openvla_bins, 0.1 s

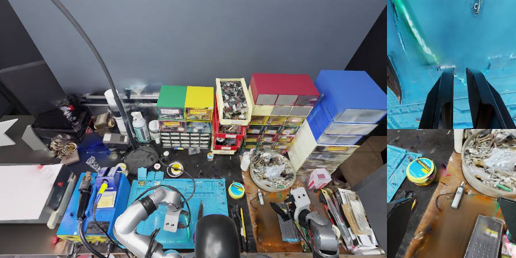R 340 277 781, -34 -18 92, 93 -23 30, 82. L -73 357 853, 0 62 79, -98 -15 11, 11. Camera 935, 0 -65 -76

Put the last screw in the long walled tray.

128 128 128 128 128 128 255 123 136 125 126 135 137 36
